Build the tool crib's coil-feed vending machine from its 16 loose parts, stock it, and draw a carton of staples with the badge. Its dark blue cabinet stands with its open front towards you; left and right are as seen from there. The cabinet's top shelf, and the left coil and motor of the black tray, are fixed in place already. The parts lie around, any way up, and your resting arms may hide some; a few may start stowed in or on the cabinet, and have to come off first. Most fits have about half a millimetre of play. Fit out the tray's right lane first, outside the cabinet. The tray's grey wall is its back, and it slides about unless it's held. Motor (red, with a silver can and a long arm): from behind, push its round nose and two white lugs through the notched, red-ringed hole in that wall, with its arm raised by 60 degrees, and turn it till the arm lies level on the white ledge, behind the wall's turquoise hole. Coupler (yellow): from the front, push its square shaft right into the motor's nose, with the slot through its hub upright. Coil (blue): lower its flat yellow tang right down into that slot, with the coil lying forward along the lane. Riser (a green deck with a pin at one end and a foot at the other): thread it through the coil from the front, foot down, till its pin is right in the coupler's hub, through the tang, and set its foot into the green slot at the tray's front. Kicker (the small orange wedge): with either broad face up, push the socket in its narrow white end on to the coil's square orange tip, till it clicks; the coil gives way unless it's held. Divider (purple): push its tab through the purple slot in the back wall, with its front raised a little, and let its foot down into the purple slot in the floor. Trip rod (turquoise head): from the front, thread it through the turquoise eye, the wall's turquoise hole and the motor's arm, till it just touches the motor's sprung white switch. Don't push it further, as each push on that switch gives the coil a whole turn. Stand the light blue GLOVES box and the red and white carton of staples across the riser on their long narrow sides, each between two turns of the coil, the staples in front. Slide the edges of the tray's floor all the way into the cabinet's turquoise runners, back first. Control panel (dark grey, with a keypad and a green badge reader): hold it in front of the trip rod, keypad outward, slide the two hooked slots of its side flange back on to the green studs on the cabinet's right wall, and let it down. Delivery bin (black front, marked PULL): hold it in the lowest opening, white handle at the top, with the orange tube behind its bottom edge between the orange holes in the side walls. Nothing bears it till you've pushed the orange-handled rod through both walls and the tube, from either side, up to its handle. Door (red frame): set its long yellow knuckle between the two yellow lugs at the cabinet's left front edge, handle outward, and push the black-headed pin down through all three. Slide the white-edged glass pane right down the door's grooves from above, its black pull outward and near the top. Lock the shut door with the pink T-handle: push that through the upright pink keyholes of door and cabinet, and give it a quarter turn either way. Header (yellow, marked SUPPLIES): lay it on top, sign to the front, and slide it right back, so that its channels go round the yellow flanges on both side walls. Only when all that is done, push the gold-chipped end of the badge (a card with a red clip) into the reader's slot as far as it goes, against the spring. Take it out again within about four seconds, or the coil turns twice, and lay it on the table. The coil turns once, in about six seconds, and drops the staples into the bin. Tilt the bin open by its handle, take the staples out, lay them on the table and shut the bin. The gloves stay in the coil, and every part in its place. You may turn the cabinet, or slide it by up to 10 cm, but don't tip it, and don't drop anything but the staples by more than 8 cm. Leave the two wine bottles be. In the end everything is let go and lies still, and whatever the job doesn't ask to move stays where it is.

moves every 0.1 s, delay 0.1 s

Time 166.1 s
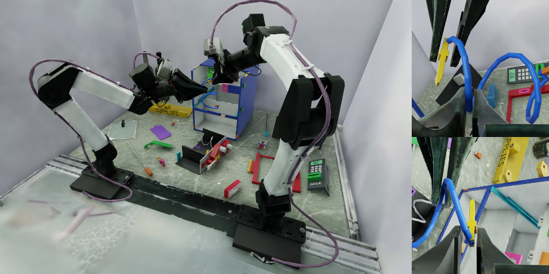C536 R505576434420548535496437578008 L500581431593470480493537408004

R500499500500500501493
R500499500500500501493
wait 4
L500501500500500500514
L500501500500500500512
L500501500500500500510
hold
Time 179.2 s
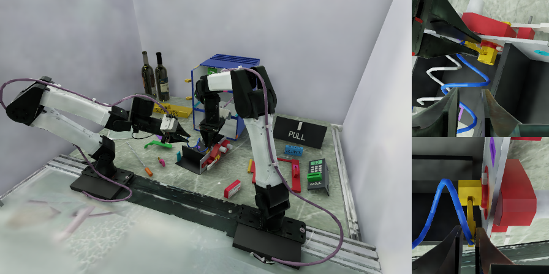C536 R504645432505600498587494451007 L485629422595532501481557420016

R500506500
R500505500
R500504501
R500503501
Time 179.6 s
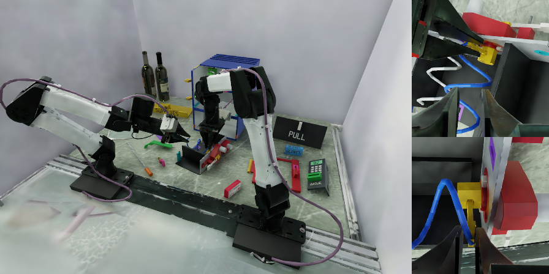C536 R504646431506600496587493451007 L485629422595532501481557420016

hold
hold
R501498501
hold
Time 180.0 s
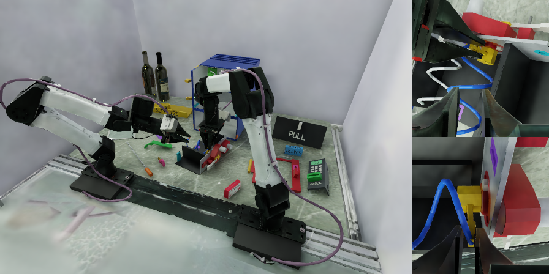C536 R504647432506600495587492451007 L485629422595532501481557420016

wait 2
R500503500501500500495
R500506500502499499495
R500506500
R500509499
R501512498503499499495
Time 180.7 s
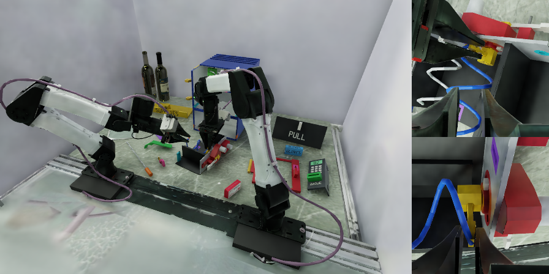C536 R504647432507600496587492451007 L485629422595532501481557420016

R501511498
R501511498503499499495
R500508499504499500495
R501507498503499500495
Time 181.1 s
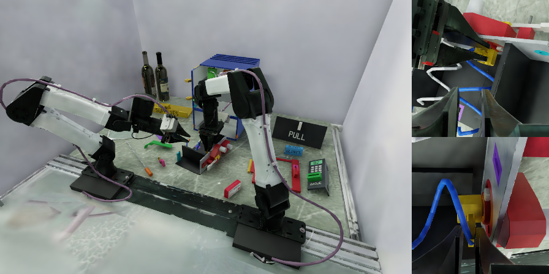C536 R504650432508600497587492452007 L485629422595532501481557420016

R501504498
R500502499
R500502499
R500502499
R500502499
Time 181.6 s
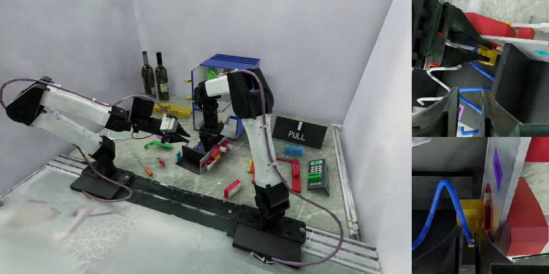C536 R504651431508600498587492452007 L485629422595532501481557420016

hold
hold
hold
hold
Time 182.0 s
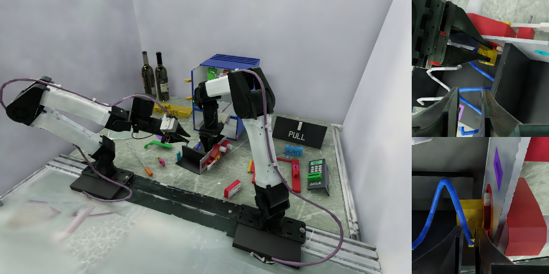C536 R504651431508600500588493452007 L485629422595532501481557420016

R500500500
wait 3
R500500500500500500514
R500500500500500500506
R500500500500500500505
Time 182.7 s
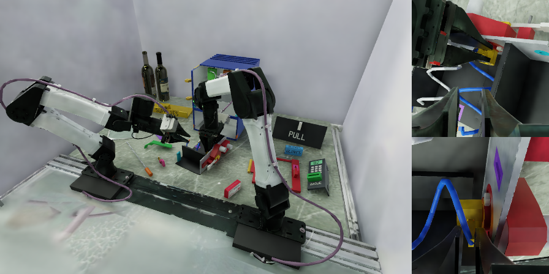C536 R504651431508600500588493452012 L485629422595532501481557420016

hold
hold
hold
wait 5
R500489501 L497502506493495503529
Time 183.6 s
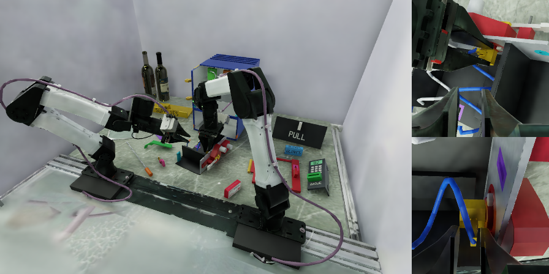C536 R504651431507600500588494452013 L485629422595532501481557420016

R499478501 L495504512487491506529
R498468501 L492507517482487509521
R497460503 L489511520478484511500
R498469501 L486518519476482512500
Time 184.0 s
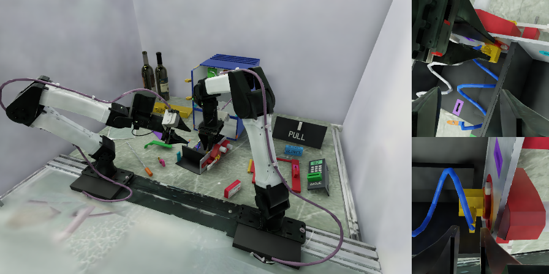C536 R503647432508600500588493452013 L485627425594535504485550415044

R499478498 L485522517474482513500
R500487497 L484523515474481513500
R499488499 L483521516474480512500
R498489502 L482520515474480511500
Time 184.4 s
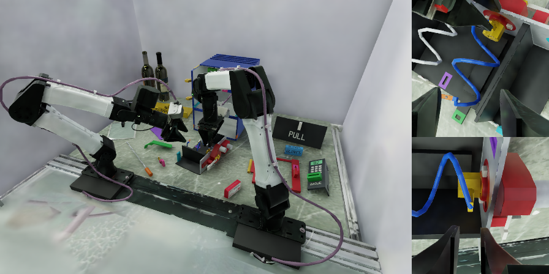C536 R504643431509600498588492453013 L482630430589545510495530405044

R497489503503500501500 L481519515475479510500
R497490503503500501500 L481518513475479510500
R497491503503500501500 L481518511475479510500
R498494501 L481517511475478509500
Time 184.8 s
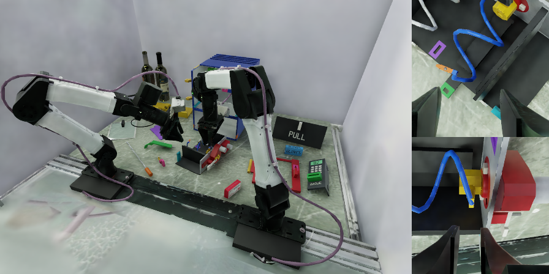C536 R503641431508600499588492452013 L478633434583554515511510401044

R499496500 L481516511476478509500
L480516510476477509500
L480515510476477508500
L479515510477476508500
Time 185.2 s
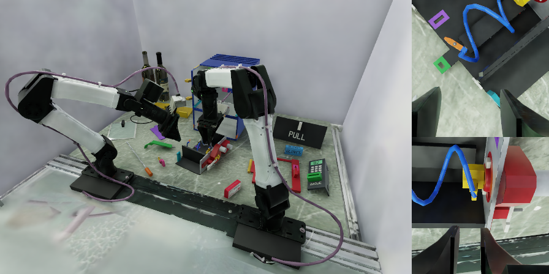C536 R503640432507600501588494452013 L475635438576562518529491405044

L479514509477476508500
L480513508477476508500
L480512508477476508500
L479512507478475507500
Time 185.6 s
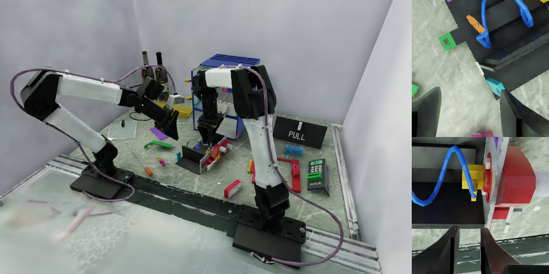C536 R503640432508600501588494452013 L471637441569570520548476416044

L478513506478475507500
L478512505478475507500
L479512505478475507500
L484509503483481506500
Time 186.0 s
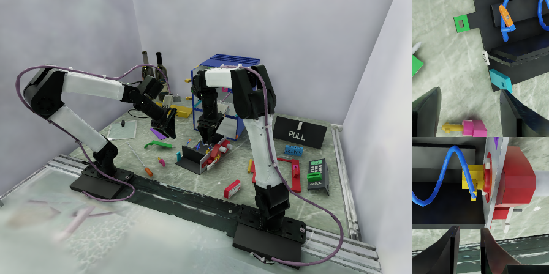C536 R503640432508600501588494452013 L466639443562576520566464434044

L485509501484482506500
L485508501485483505500
L484508503486482505500
L483508503486481506500
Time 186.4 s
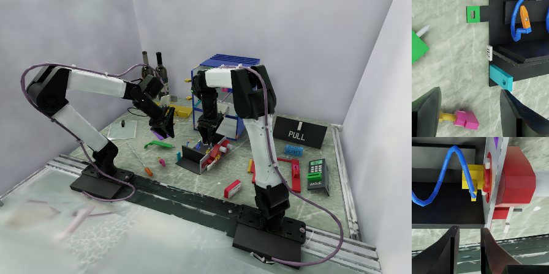C536 R503640432508600501588494452013 L464640444557580519575459449044

L484508502485481506500
L484508503485481506500
L486508502488485505500
L489508500492490505500
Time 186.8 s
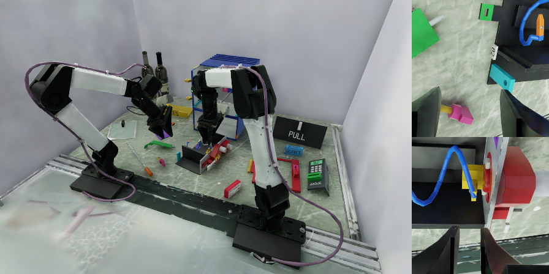C536 R503640432508600501588494452013 L461640446552583518583456465044

L491506498495494504500
L492506499496495504500
L493506499496496504500
L493505500497496504500
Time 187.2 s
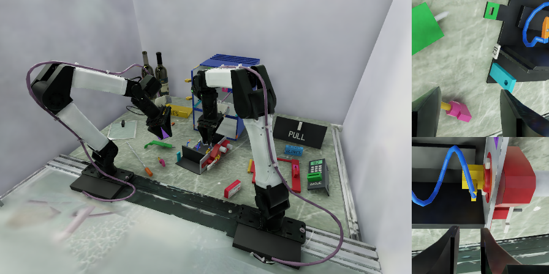C536 R503640432508600501588494452013 L460641446551584517584455470044

L493505500497497503500
L495503501498498502500
L497502501
hold
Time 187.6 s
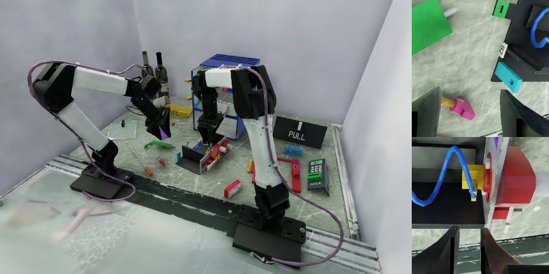C536 R503640432508600501588494452013 L459642446548586517586457474044

hold
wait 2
L497500502496493501500
L492501503491487502500
L489502504487481503500
